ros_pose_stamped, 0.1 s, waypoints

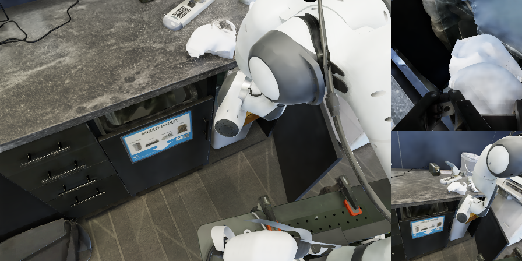R 689 40 -107, 82 -43 -38, 5 71 -70, 49. Camera 25 351 685, 51 -10 -85, -19 -98 0
pose: {position: {x: 0.6888, y: 0.0402, z: -0.1070}, orientation: {x: -0.157, y: 0.814, z: -0.349, w: 0.436}}
gripper: {position: 0.0489}

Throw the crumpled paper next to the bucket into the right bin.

pose: {position: {x: 0.7375, y: 0.0317, z: -0.1282}, orientation: {x: -0.148, y: 0.788, z: -0.325, w: 0.502}}
gripper: {position: 0.0097}
